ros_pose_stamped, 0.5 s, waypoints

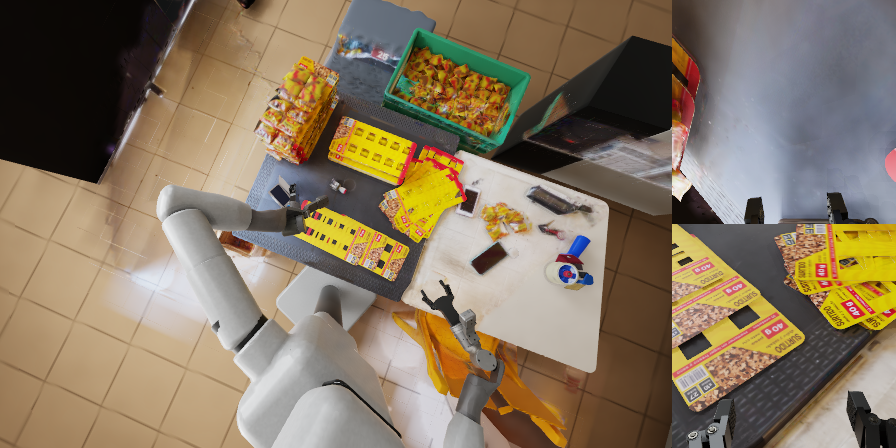R 379 -188 119, 32 86 -41, 94 -35 0, 72. L 304 471 44, 40 51 -76, -46 -61 -65, 41. Camera 252 190 983, 7 6 -100, 68 -74 0
right_pose: {position: {x: 0.3790, y: -0.1877, z: 0.1187}, orientation: {x: -0.688, y: -0.480, z: -0.448, w: 0.310}}
right_gripper: {position: 0.0724}
left_pose: {position: {x: 0.3042, y: 0.4706, z: 0.0441}, orientation: {x: -0.889, y: 0.303, z: -0.114, w: 0.325}}
left_gripper: {position: 0.0413}

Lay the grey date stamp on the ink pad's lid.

right_pose: {position: {x: 0.3793, y: -0.1884, z: 0.1186}, orientation: {x: -0.688, y: -0.480, z: -0.447, w: 0.310}}
left_pose: {position: {x: 0.3206, y: 0.4557, z: 0.0839}, orientation: {x: -0.889, y: 0.328, z: -0.110, w: 0.301}}
left_gripper: {position: 0.0417}
